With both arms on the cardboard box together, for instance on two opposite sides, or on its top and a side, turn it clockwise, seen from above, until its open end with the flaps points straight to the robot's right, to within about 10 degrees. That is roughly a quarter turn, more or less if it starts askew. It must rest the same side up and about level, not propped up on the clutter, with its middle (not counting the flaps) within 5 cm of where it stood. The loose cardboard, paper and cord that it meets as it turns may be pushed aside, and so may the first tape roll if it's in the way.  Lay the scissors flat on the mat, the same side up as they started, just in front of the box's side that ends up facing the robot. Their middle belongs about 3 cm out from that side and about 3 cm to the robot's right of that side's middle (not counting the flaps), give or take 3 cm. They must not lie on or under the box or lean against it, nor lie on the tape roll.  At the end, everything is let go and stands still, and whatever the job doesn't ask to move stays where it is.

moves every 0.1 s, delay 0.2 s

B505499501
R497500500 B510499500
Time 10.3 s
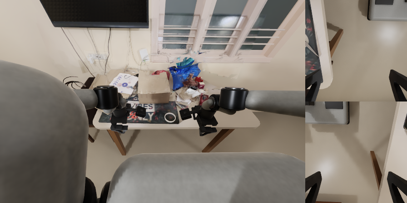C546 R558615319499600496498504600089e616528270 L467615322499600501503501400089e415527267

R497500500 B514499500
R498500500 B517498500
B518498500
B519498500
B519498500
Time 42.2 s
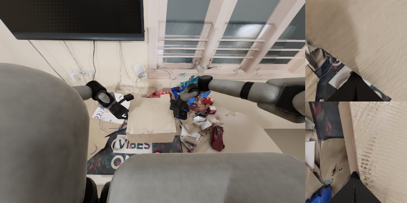C546 R531629345475595481403478513000e595545299 L465630343541591504566473430000e417536277

R498482499501501500500 L509481501
R498482499501501500500 L510480501500501499500
R498488499 L509485500
R497494500 L509491500
R496498500 L508496499
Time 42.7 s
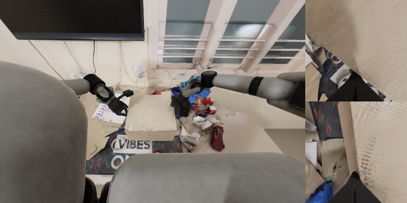C546 R531621344475595482404477515000e598539297 L465623344541591504566474430000e417532277

R496498499 L508496499
R496498499 L508496499
R496498499 L508496499
R497498500 L508496499
R496498500 L507497499
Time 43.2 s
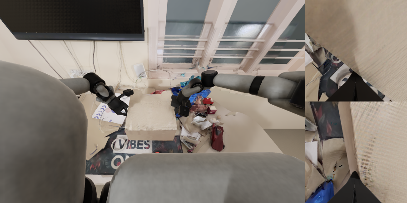C546 R532621344475595483404478516000e598539297 L465622344540591504566474430000e417532277

R496498500 L507498499
R496498499 L507498499
R496498499 L507498498
R496498500 L507498498
R496498500 L506499498
R496498500 L506499498
R496498500 L506499498
R496498500 L506499499
R496498500 L506499499
R496498499 L506499499
R495499495500504501500 L507499504500502499500
R494499492500508501500 L508500510500504499500
R493499489500509501500 L509500514499505499500
R494497494500506502500 L509499509499504499500
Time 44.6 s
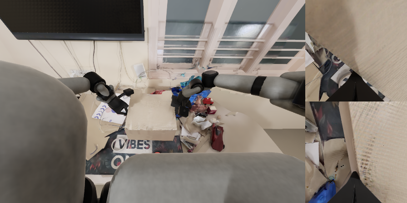C546 R532621343476596484404479520000e599538296 L465622346540592504566475429000e418532277

R493496495501505502500 L510500508500503499500
R492497496501508502500 L510501510499504499500
R490496493501509502500 L510502512499505499500
R492497494501508502500 L511501511499504498500
R491496495501508502500 L512500511499504498500
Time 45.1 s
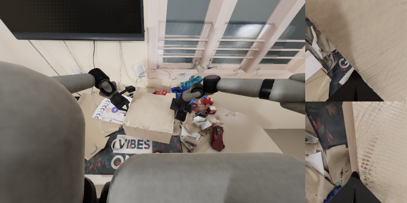C546 R531622338475596486408480533000e602536292 L466622352538592503563476426000e420534282

R490496495501510502500 L512501511499505499500
R490497494502510502500 L513501511499505499500
R492496497502508502500 L513502508499504498500
R491496497502508502500 L513502506499505498500
R490496496503509503500 L513503507499506498500
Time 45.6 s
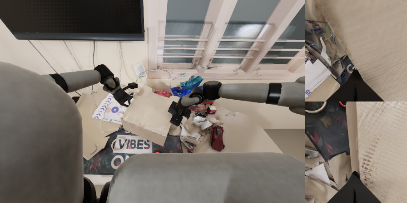C546 R528623333473596490414481547000e605534289 L467621360538593502559478423000e424536287

R488496493503509503500 L514503507498507499500
R492496498503507502500 L513502504498505499500
R491497497503506503500 L513502502499505498500
R489496497504507503500 L513503502499506498500
R487497493504507503500 L514504502498507499500
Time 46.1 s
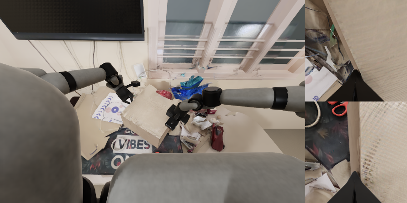C546 R525623329470595495422479559000e606534287 L470621365537593500554479419000e428537292

R488497494504506503500 L514504501498507499500
R489498496504507503500 L515504500498506498500
R489498497504508503500 L514505499498506498500
R488497497504507503500 L514506498498507499500
R488497497505507503500 L513505499498506499500
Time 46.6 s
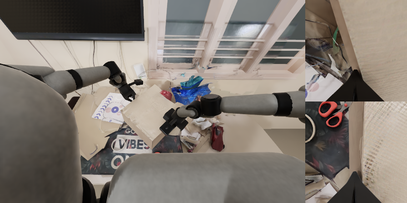C546 R520623323468595500430476568000e607534285 L472621368536593498548480415000e431537294

R487497498505507503500 L513505498498506499500
R486497498505506502500 L512505497498507499500
R486497500506507502500 L511506497498507500500
R486497501507507502500 L511506497498506500500
R486497501507506502500 L512506496497508499500
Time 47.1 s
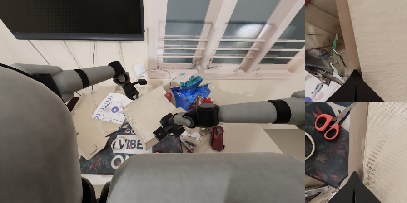C546 R515624317466594507442473577000e606538286 L477621371536593495539480410000e435538297

R487497503507506503500e491505509 L511506495497510500500
R487497503507506503500e490505510 L510507495497510500500
R489496505507506501500 L509507495498509500500
R487494507508506501500 L508507495498509500500
R485495505507507502500 L509508493497510501500
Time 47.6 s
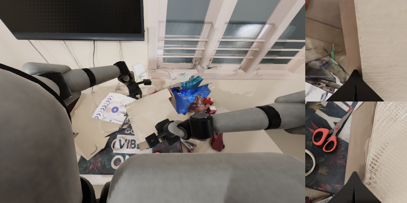C546 R509625312465593514451469581000e603542289 L482622372536593491527480406000e438539300

R485496505507507502500 L510508493496510501500
R487496506507506502500 L509507493496509500500
R487494508507506501500 L508507493496509500500
R488492510506508501500e483513511 L507508493495510501500
R487491510506508501500e482513510 L507507494495509501500
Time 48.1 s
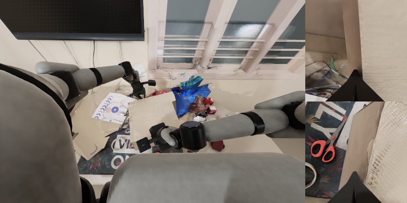C546 R502624308466592522460465585000e596551293 L489622372534593484510479403000e443540303

R491497513505506501500 L506511495496507501500
R492503515504505501500 L503516496496505501500
R497508515504506500500 L500520496496504501500
R499507514504505499500 L498520494495503501500
R500506514503503500500 L495521493495501501500
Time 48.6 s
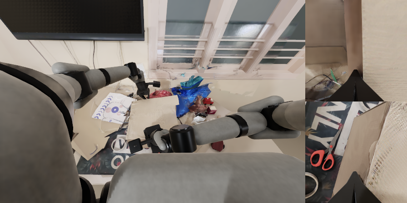C546 R496623306467591526467464587000e590558297 L494624372532592476497476403000e449542306

R503509515503503500500 L494521494496500502500
R504511514502503500500 L493523493496499502500
R503511513502502500500e499498501 L493524493496499501500
R503509514503502500500e499496503 L493521494496500501500
R504509517504502499500 L492522495496500502500
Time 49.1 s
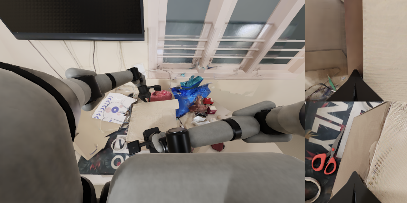C546 R495628305468592524469466589000e588562296 L495631372531591472494473404000e453546307

R502509517504501500500 L493522496496500502500
R503512516503501500500 L493524495496499501500
R503509515503502499500 L492520494496499501500
R503506520504502499500 L491514499497499502500
R501503525504502500500 L491511505
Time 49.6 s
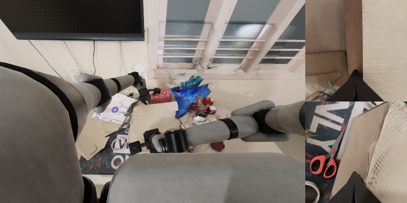C546 R496633307468592523469467589000e587562296 L496637373531590471494471404000e458550309

R502503526504502500500 L492510505499500501500
R502507522506501499500 L492510502500500501500
R502510521508501499500 L491511502501500502500
R502509521508501499500 L490511501501499502500
R503509513507501500500 L491513495501499502500
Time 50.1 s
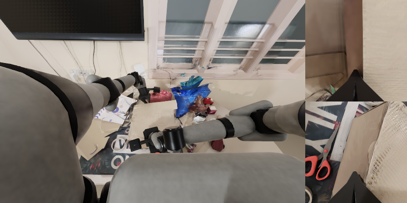C546 R495636312468591526470465589000e586563297 L495638378532591473494473404000e464551310

R502511508508501500500 L490514492502499502500
R504513506509501500500 L489512492502498502500
R504509509507502499500 L485510495501497502500
R506505504504502499500 L485508501501498503500
R507504498503502498500 L486508506502497503500
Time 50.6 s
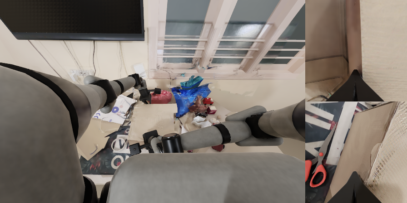C546 R494641311467589532470458585000e585567295 L496641378532592478493479402000e462552309

R505503494503501499500 L488508508502497503500
R504498492 L489502506503498502500
R504492493 L490497504503498502500
R504489497 L488493506504497502500
R504490496 L484490509505496503500
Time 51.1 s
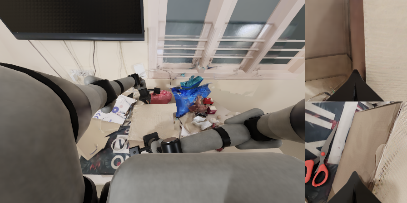C546 R494640309468588536471455584000e585569295 L496641379532593481494482402000e461552309

R504489501 L484489506504496503500
R504488505 L485490503502497503500
R505488507 L484489504502497503500
R506489506 L484488504502497503500
R506489507 L486488504502497503500
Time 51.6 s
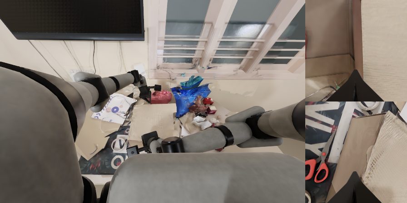C546 R493633307466587536471454584000e585567295 L497635380533593485495486401000e457549308

R506489509 L486489504502497503500
R505488509 L486489504502497503500
R506493507 L485494504502497503500
R505499505e500492504 L485499504502497503500
R506503504e500494503 L486504503501497502500
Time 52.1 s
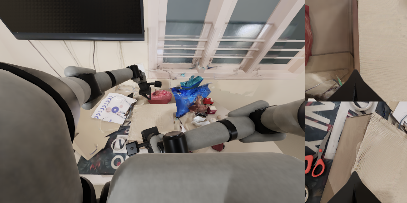C546 R493626309466587536471454584000e585563297 L496627381532594487496488401000e453544307

R503501507 L486505503501497502500
R504502507 L487504503501498502500
R504503506 L487504503501498502500
R501502503 L490504502
R501501503 L494502501
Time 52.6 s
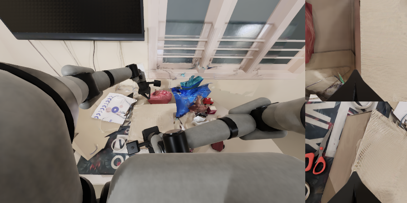C546 R494626309468588536471455584000e585561298 L495626381532594489497489401000e452544307

L495502501
L497502500
hold
hold
hold
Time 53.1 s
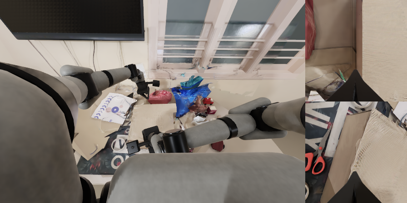C546 R494626309468588536471455584000e585561298 L493626381531594490498490401000e451544307

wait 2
R502497502500499498540 L498495498500498500540
R505494504500497497540 L496489495500497500540
R506492504499497496540 L495486494499496500540
R507493502499497495540 L495483497500496500540
R506492500499496496540 L496484497501496500540
R506492501499496496530 L496485495500496500529
R507493500499497495514 L496485495500496500512
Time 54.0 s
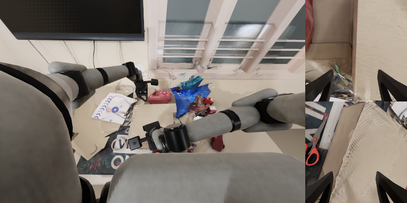C546 R497623313471589537465455582066e585553301 L491623379531595491504489401066e447540305

R508494499499497495505e497474505 L496484495500496500500
R507493499498496496500e497472504 L496484495500496499500
R506491503500496496500 L495484495500496499500
R507492503500496495500 L495485495500496500500
R508494501499496495500 L496485495500496500500
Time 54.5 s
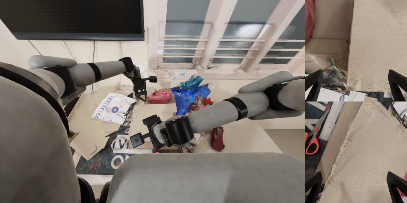C546 R500618315475591534458458580088e585542303 L488616376532594493510489401086e442536302

R507495500499497496500 L498487496501496500500
R505499498 L498492498
R502502495 L500497499
R501503493 L501498499
R502503494 L502498499
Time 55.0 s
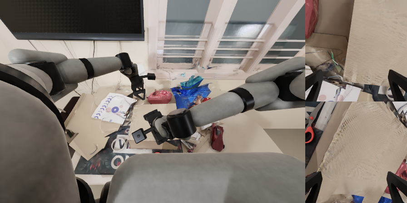C546 R502615318478591535453459578088e585534303 L486611374532595495516490402086e438532299

R502503494 L502498499
R502503494 L502498499
R501502495 L502498500
R500501497
hold
hold
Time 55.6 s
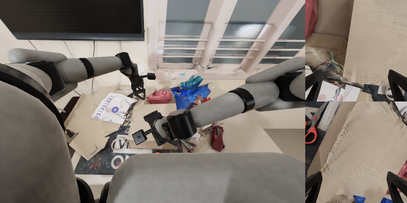C546 R502615317479592534452460578088e585534303 L486611374532595495516490402086e438532299

hold
hold
hold
hold
hold
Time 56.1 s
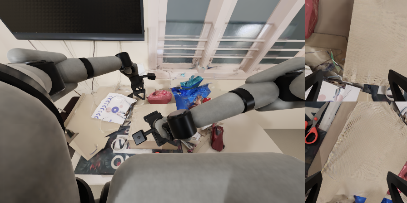C546 R502615317479592533452460578088e585534303 L486611374532595495516490402086e438532299

hold
hold
hold
hold
hold
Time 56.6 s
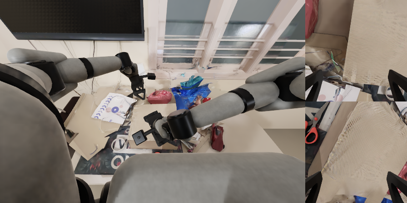C546 R502615317479592533452460578088e585534303 L487611374532595495516490402086e438532299

hold
hold
hold
hold
hold
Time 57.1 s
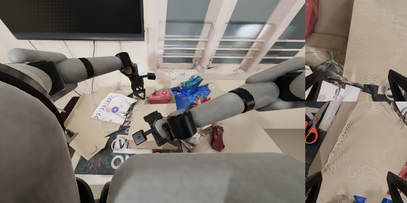C546 R502615317479592533452460578088e585534303 L486611374532595495516490402086e438532299

done
